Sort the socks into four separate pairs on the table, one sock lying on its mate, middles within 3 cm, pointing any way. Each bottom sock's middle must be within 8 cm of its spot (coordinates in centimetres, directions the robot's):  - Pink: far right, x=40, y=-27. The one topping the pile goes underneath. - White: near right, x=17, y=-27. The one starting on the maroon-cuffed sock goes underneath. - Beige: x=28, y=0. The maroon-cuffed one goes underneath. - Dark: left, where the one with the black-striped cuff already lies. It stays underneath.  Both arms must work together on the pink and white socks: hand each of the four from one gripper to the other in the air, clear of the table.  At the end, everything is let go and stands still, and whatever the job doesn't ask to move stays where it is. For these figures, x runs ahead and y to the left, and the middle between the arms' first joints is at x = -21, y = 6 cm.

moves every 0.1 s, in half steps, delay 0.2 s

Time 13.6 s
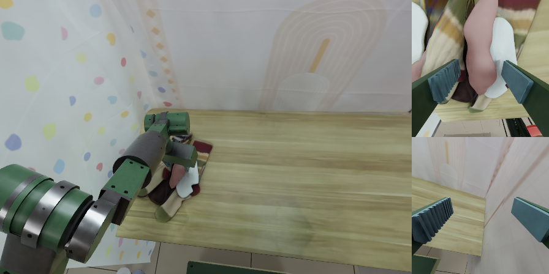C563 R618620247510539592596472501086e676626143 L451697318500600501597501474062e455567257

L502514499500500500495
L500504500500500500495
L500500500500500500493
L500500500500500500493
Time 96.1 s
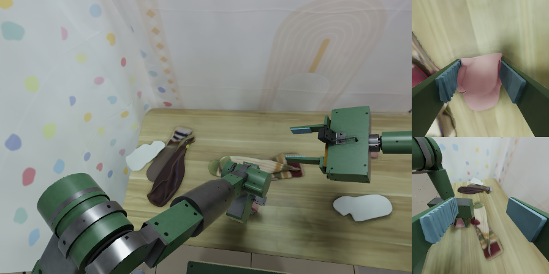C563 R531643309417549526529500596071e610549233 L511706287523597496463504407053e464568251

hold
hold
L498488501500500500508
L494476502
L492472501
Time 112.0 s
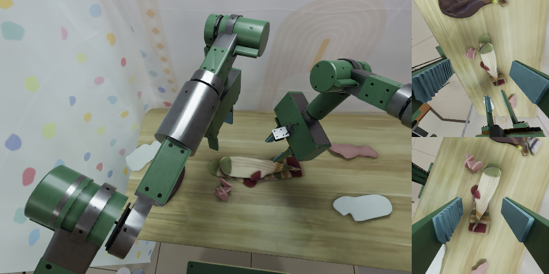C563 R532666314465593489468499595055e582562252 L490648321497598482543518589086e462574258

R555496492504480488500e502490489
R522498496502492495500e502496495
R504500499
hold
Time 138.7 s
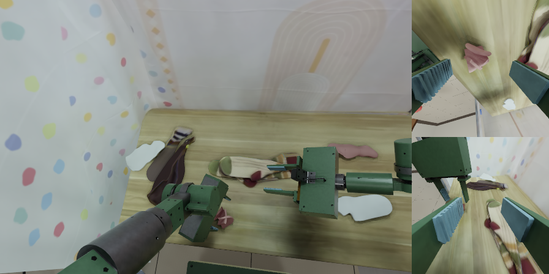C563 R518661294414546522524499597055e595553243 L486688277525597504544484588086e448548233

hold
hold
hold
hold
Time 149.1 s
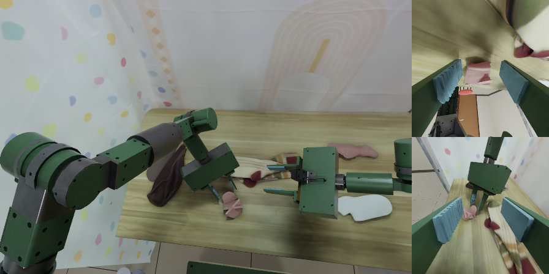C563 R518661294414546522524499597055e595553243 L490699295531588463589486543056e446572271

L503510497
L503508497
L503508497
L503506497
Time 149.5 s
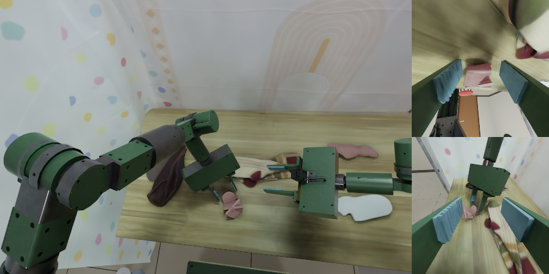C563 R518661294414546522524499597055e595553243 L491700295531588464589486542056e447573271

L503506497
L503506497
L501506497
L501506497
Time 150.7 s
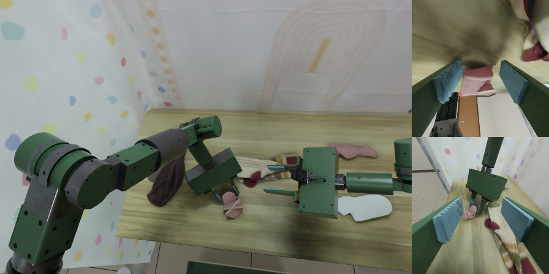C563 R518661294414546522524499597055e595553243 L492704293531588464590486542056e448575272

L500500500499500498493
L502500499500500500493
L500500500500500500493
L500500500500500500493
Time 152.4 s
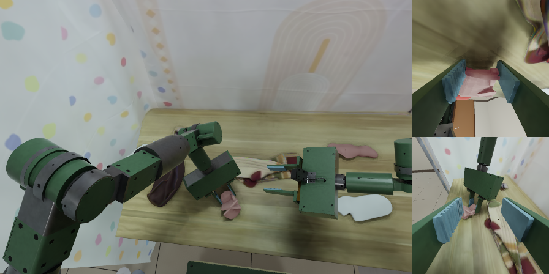C563 R518661294414546522524499597055e595553243 L490702292528591471587489547044e451570266

L472496500511486513500e502474471
L484498502507492508500e491482488
L487498499507492506500
L480498499507488508500
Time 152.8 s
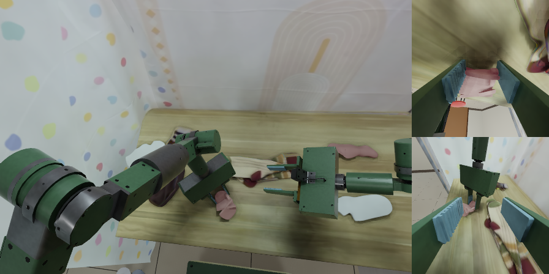C563 R518661294414546522524499597055e595553243 L485703292523595478584492554044e453567260

L480498499508490510500
L483498500508490510500
L485498499507492506500e502488482
L485498499507492506500e496488489
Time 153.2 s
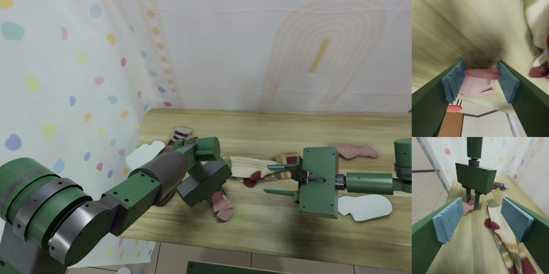C563 R518661294414546522524499597055e595553243 L482702292518597485579494561044e454564256

L485500499505492507500
L489500498505492507500
L489500500505492507500
L489498500505494507500
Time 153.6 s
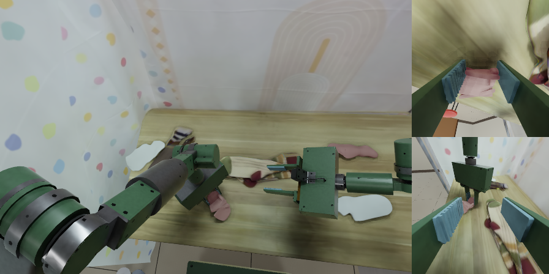C563 R518661294414546522524499597055e595553243 L479702292515598490576495565044e456563252

L491498499504494505500
L492500501503494503500e498494494
L492500501503496503500e495494498
L496500500
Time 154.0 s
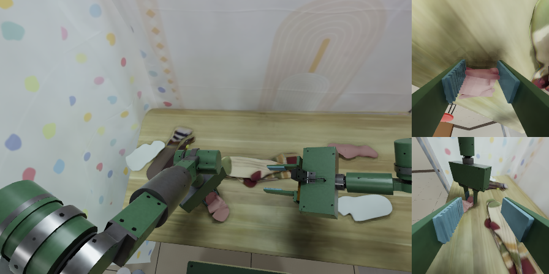C563 R518661294414546522524499597055e595553243 L476702292511599494572496569044e458562249

L497500499501498504500
L496500500501496504500
L493500498501496504500
L493500498501494504500
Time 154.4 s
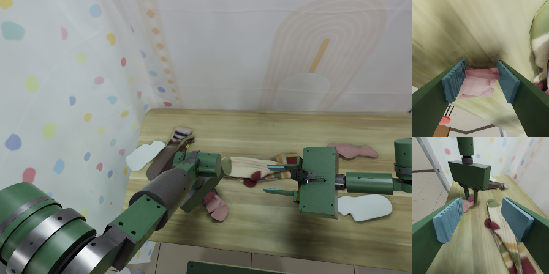C563 R518661294414546522524499597055e595553243 L476702292509599495571497570044e459562247

L494500500502494506500
L494498500504496505500
L494498500503496503500e498496494
L492500501501496504500e496496500
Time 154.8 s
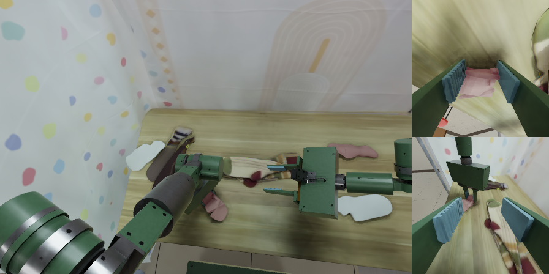C563 R518661294414546522524499597055e595553243 L474702292506600497569498573044e461562245

L491500499501496504500
L495500498
hold
hold
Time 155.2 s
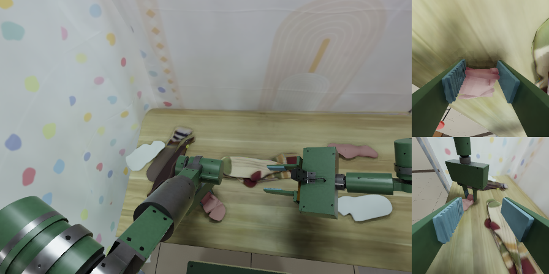C563 R518661294414546522524499597055e595553243 L472702292504600498566498575044e461562244

hold
hold
L495502504494498489500
L491502505486496480500
L491502505487496482500
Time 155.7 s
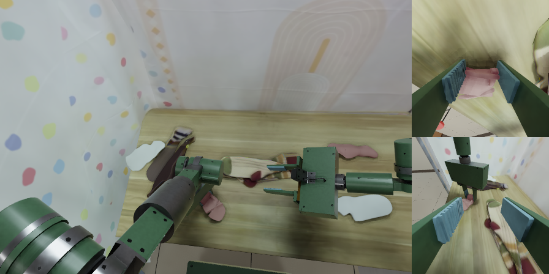C563 R518661294414546522524499597055e595553243 L473702292507600497566497575044e458562247

L493502503487496483500
L493502503487498482500
L493502505487498482500
L494502502491496486500e464508535
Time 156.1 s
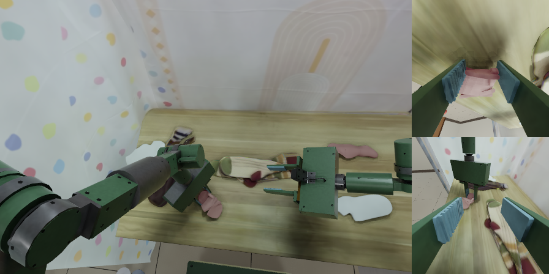C563 R518661294414546522524499597055e595553243 L470702293520597488564496577044e446560258

L494502502491496488500e474508527
L494500502491498488500
L495500504491498488500
L495502504491498488500
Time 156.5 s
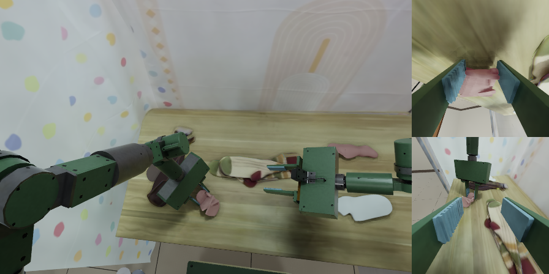C563 R518661294414546522524499597055e595553243 L469702293530594482563495578044e437562267

L494502502491498488500
L496500501495500491500e490510514
L496500501505498509500e544492470
L494498500514496525500
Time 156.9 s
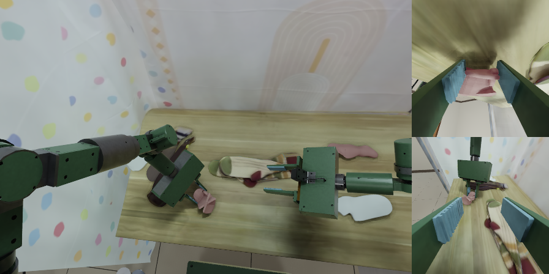C563 R518661294414546522524499597055e595553243 L468702294537590477562495579044e433563270

L496498501512498519500
L496498501513498518500
L493496503519496527500
L494496502520496531500
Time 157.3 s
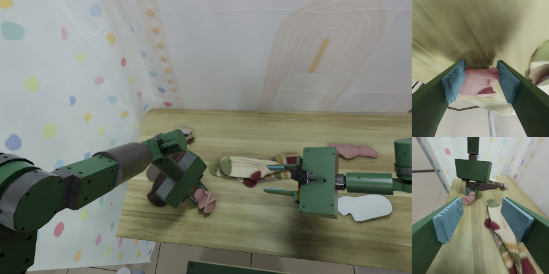C563 R518661294414546522524499597055e595553243 L466703295523596486559497581044e445562260

L493496503520496531500e580506418
L496498501512498519500e538502458
hold
hold
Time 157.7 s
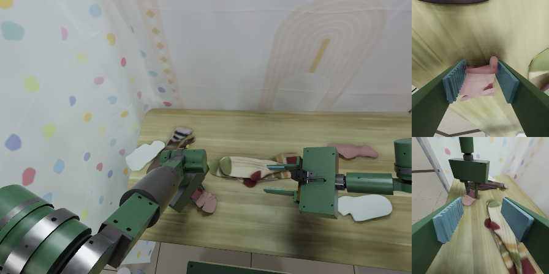C563 R518661294414546522524499597055e595553243 L466702294505600499558498582043e458562248

hold
hold
L498502501500500500514
L500504500500500500510
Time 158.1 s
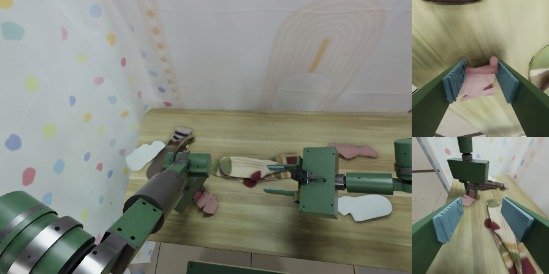C563 R518661294414546522524499597055e595553243 L466702294505600499558498582043e459562246

hold
Le492498507
Le491496505
hold
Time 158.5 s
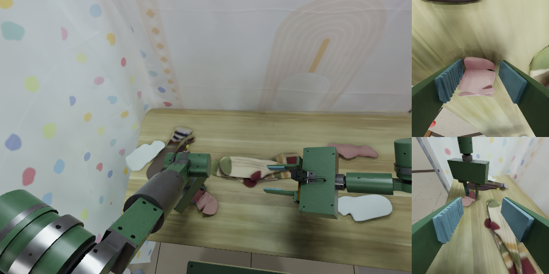C563 R518661294414546522524499597055e595553243 L466702295504600499557498582054e459562247

hold
hold
hold
hold
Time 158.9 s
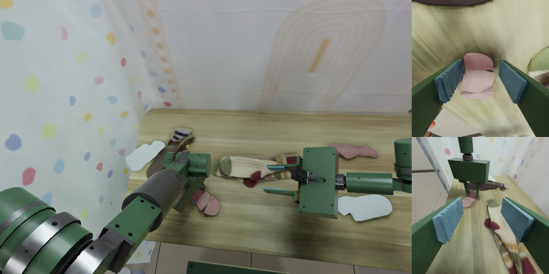C563 R518661294414546522524499597055e595553243 L466702295505600499557498582054e458561247

hold
hold
hold
hold
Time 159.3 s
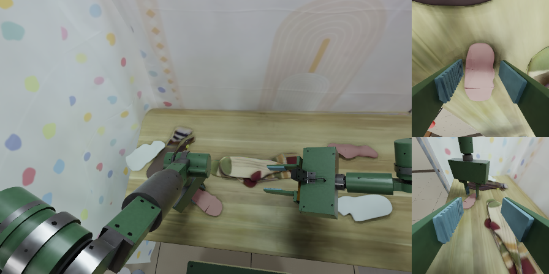C563 R518661294414546522524499597055e595553243 L466702295505600499557498582054e458561247

hold
R488502502500502500517 L496504501503502501500
R477504502503506501517 L494506502505504502500
R473506502503506503505 L494508500506504504500
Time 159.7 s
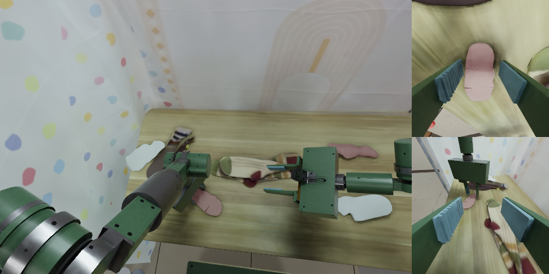C563 R517661294414545522525499597066e595554244 L466702295504600500557498582054e459562247

R473506502501506504500 L494508502506504504500
R471506502503506503500 L494508502506504504500
R475506503503506501500 L496506501505502502500
R477506502501506502500
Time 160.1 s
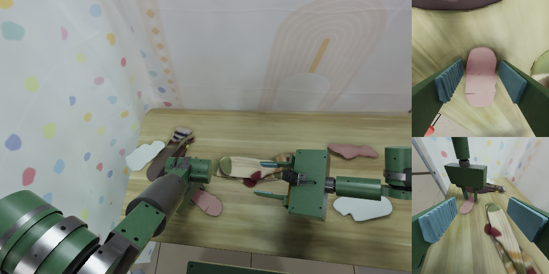C563 R512662295414543528529497596072e595555246 L464704295502600504560496580054e460562246

R473506502503506503500
R473506502503506503500
R475508501501506502500
R477506502501506502500
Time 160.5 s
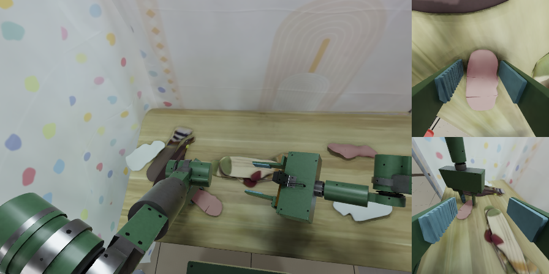C563 R506663296415540533534495594072e594557248 L464705295501600505560496580054e461563246

R479506501503504501500
R483504500503504501500
R485504499 L500502500
R485504501501504502500 L500504500
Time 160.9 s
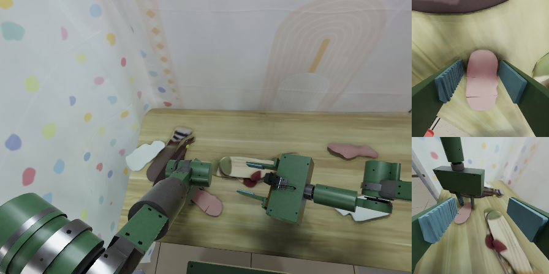C563 R502664296416540536537494593072e591559250 L464705295501600505560496580054e461563246

R485504501
R487504500501502502500 L500504500
R490502502
R492502501501502502500 L500502500
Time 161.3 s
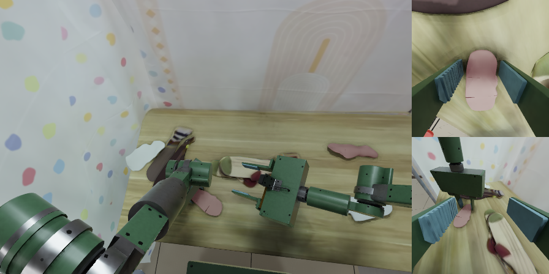C563 R499665296416538538539494592072e588560251 L464705296501600505560495580054e461563246

R491502499 L500502500
R491504499502502499500 L500504500
R492502501
R492502501501502502500
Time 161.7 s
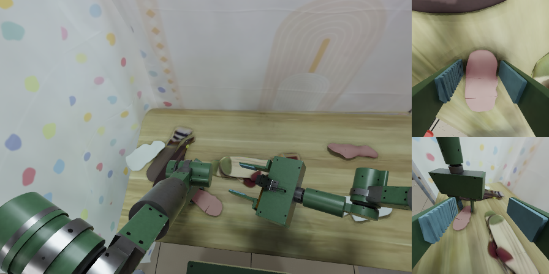C563 R498665297416537540540493591072e586561252 L464705296501600505560495580054e461563246

R494502500
R494502500 L500502500
R494502500500502500500
R494502500 L500502500
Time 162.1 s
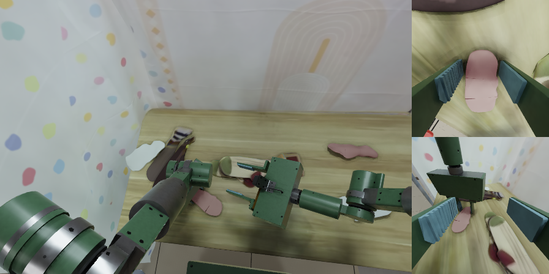C563 R496666297416537541541493591072e584562253 L464706296501600505560495580054e461563246

R494502500e505506507
R494502500502502499500e507508508 L500502500
R494502500 L500504500
R494502500
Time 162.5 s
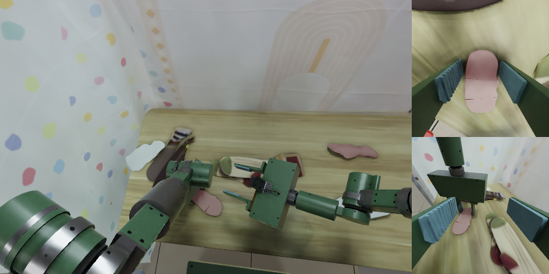C563 R494666297417536542542492590072e583562253 L464706296501600505560495580054e461563246

R494502500501502502500
hold
hold
hold
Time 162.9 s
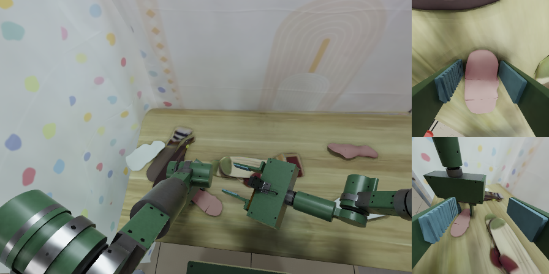C563 R494666297417535543544492590072e583563254 L464706296501600505560495580054e461563246

hold
L500502500
L500504500
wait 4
L500498500
hold
L500500500500500500495
L500500500500500500495
L501500502500500500493
L501500502500500500493
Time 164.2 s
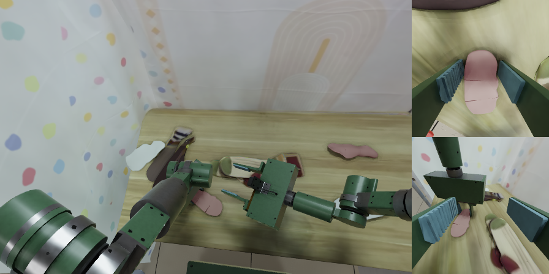C563 R494666297417535543544492590072e583563254 L464706295501600505560496580050e461564247

L500500500500500500493
L500500500500500500495
L500500500500500500495
L500500500500500500506
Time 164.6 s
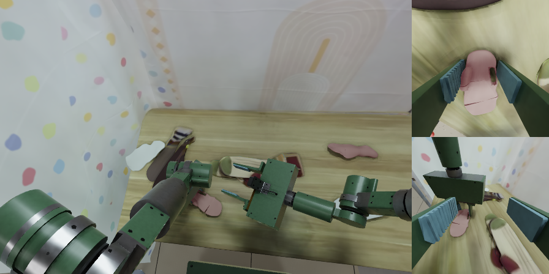C563 R494666297417535543544492590072e583563254 L464706295501600504560496580047e461564247

hold
hold
hold
L500488500
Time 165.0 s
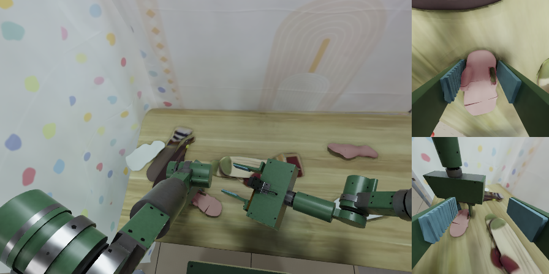C563 R494666297417535543544492590072e583563254 L464706295501600504560496580046e461563246

L501476502
L500482500
L500494500
hold
hold
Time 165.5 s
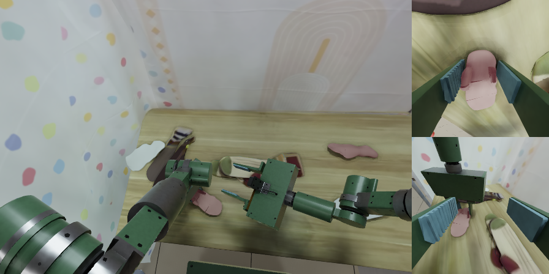C563 R494666297417535543544492590072e583563254 L464704295501600505560496580046e461562245

hold
L502488499
L506476500498500501500
L509472501496500500500
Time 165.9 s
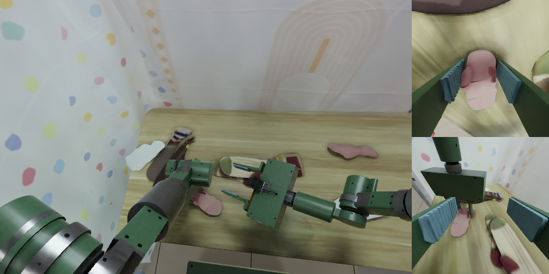C563 R494666297417535543544492590072e583563254 L464703295501600504560496580046e461562244

L509472501
L507472502497500499500
L507472502496500500500
L509472501
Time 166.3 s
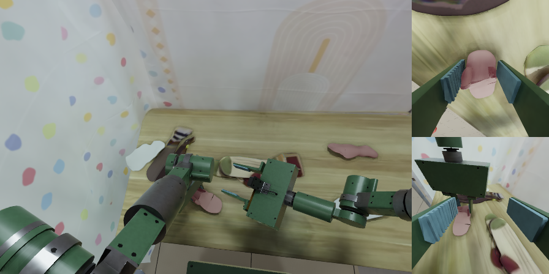C563 R494666297417535543544492590072e583563254 L466697295501600502560498580046e460560242

L509472501497502499500
L504482500
L505484502497500499500
L508478505
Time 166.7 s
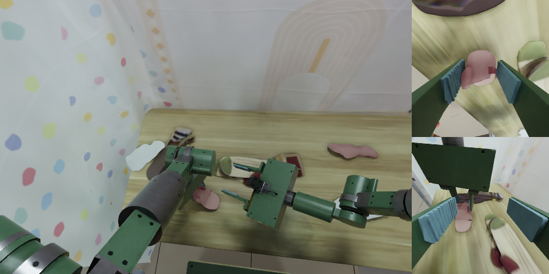C563 R494666297417535543544492590072e583563254 L467692295502600500561499580046e459558240

L511474507496500500500
L510474505
L508474505
L508472505497500499500
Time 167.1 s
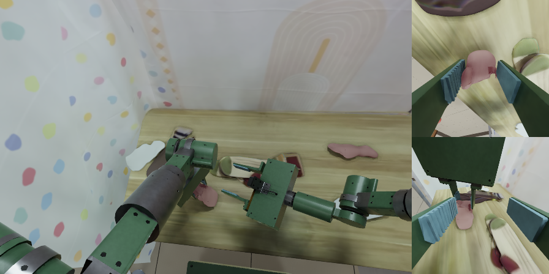C563 R494666297417535543544492590072e583563254 L469688296502600497561501579046e458557239

L511472507496500500500
L511474507
L505486502
L506484504497500499500
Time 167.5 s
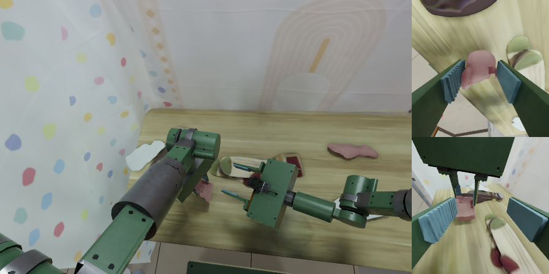C563 R494666297417535543544492590072e583563254 L471682297502600495561503579046e457556239

L508478505496500500500
L512474508496500500500e504504500
L511476507e506504498
L512476508496500500500
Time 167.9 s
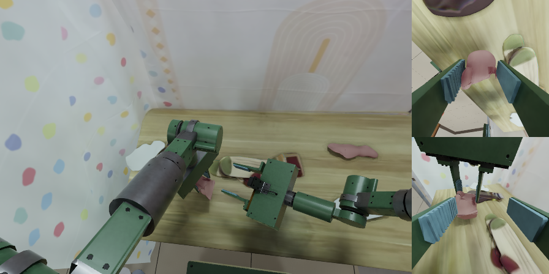C563 R494666297417535543544492590072e583563254 L473678298503600492561505579046e457556239

L511476507
L511474507496500500500
L508478505
L509478507497500499500
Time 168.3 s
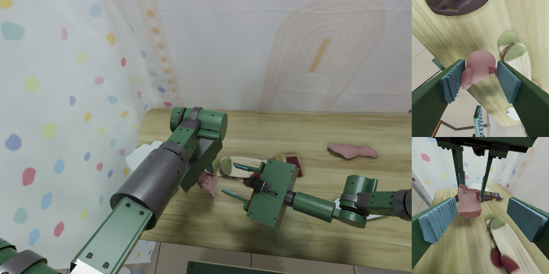C563 R494666297417535543544492590072e583563254 L476672300503599489561507579046e456556239

L511476507495500498500
L512474508e506506504
L510476509496502500500e511508500
L511476507
